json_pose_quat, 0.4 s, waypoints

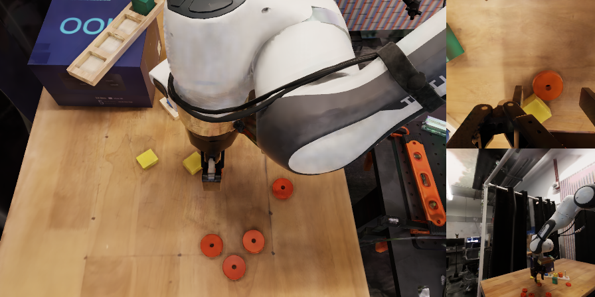R 565 99 38, 0 0 -100, -8 100 0, 60. Camera 530 328 552, 4 -45 -89, -100 -9 0
{"arm": {"position": [0.565, 0.099, 0.038], "rotation": [0.002, 0.042, -0.999, 0.001], "gripper": 0.060}}

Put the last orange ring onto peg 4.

{"arm": {"position": [0.566, 0.100, 0.015], "rotation": [0.000, 0.043, -0.999, -0.001]}}
